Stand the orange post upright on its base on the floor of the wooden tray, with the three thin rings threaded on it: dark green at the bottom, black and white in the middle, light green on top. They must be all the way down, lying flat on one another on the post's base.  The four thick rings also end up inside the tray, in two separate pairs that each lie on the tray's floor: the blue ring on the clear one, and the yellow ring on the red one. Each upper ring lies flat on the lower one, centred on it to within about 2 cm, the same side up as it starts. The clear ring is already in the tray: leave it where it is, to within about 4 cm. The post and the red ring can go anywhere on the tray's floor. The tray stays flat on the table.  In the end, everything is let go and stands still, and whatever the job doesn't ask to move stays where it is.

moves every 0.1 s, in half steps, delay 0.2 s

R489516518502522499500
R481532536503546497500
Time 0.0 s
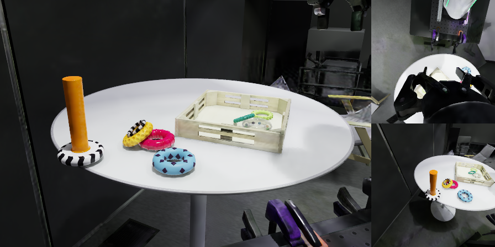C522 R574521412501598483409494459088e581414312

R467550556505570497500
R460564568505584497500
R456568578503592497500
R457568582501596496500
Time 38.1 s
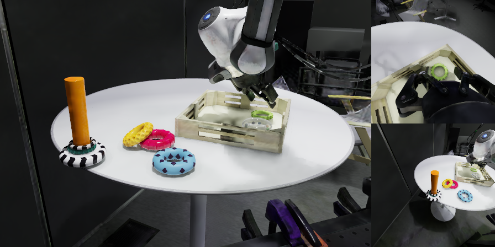C522 R560582488554574540560500420080e548453381

R502498499
R503498497
R503498497
R503498497
R503498497
R503498497
R503498497
R501498496
R509512498
R512524501
R514532501
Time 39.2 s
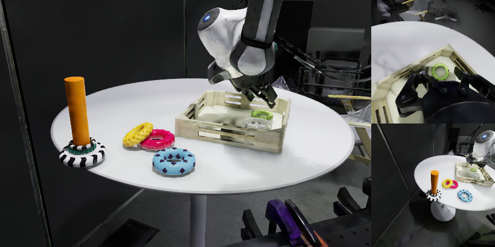C522 R560582489554574540560500420080e548454381

R512538501
R508538502
R503534505
R500530508
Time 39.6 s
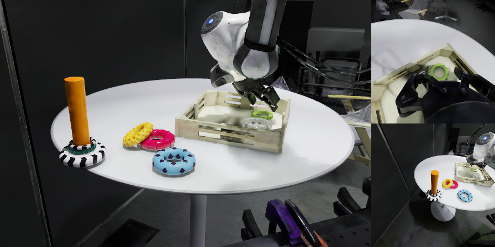C522 R562586488554575539560498420080e548455382

R497524512
R497522512506504501500
R497524512506504501500
R499522512506504501500
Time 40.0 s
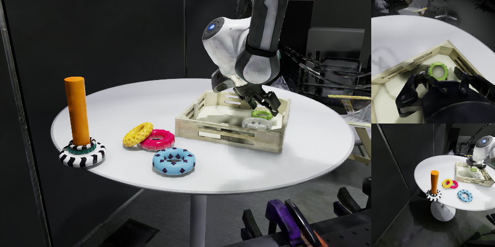C522 R562589487554575539560498420080e548457383

R499518512
R497514512
R497510512
R497508512
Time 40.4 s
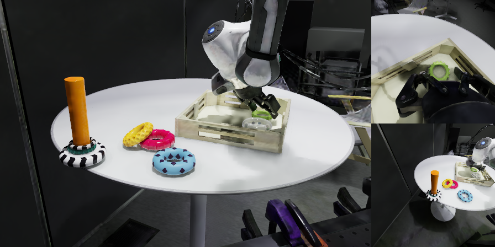C522 R563590488554575539560498420080e548458384

R498508510
R499506506
R500504502
hold
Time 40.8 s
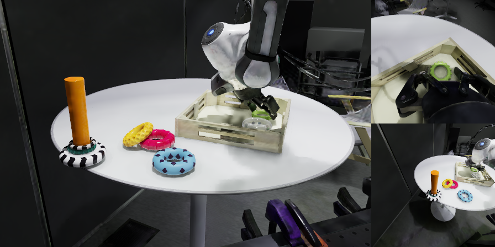C522 R562591489554575540559500419080e548460384

hold
hold
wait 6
R499498498498500500460
R500498498498500500460
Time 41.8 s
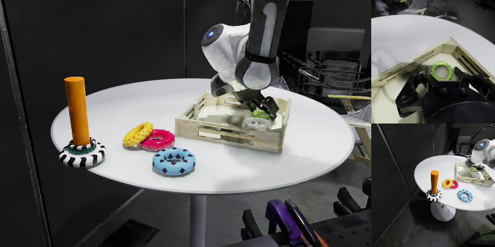C522 R562592489554574540559500419080e547460385

R500498498498500500460
R500500498498500500460
R501500496498500500460
R501500496498500500460
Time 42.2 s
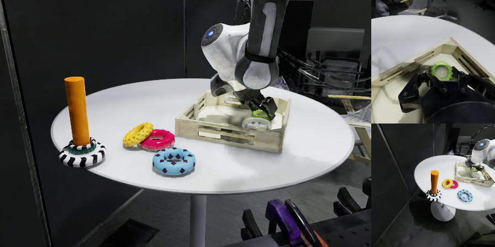C522 R562591489554574540559501419066e547460385

R501500496498500500460
hold
hold
hold
hold
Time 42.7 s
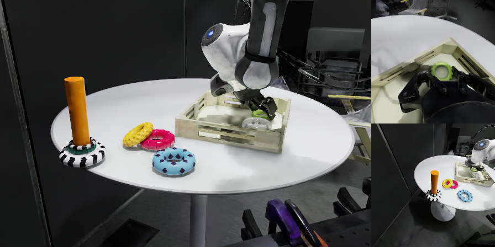C522 R562591489554574540559500420066e547460385

R499488496
R499474496
R492462492499506504490
R485452486500508506490
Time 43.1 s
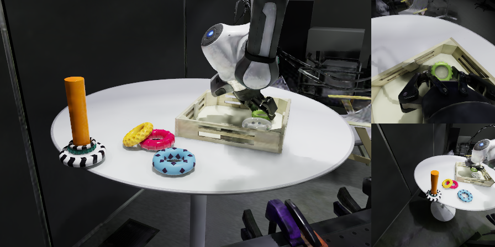C522 R562591489554574540560500420066e547459384

R455434466498524518490
R427420445497538528490
R397406427495552536490
R383396417494560540490
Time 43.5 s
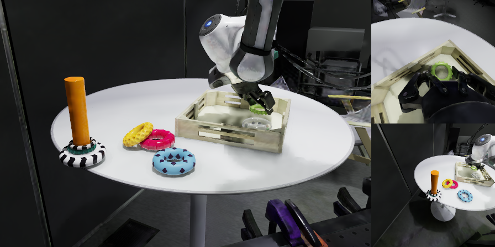C522 R557585488552578535552504415066e548455381

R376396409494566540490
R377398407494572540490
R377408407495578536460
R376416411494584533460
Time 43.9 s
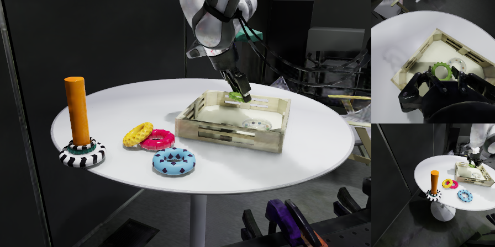C522 R537570476544588517522508403058e549445375

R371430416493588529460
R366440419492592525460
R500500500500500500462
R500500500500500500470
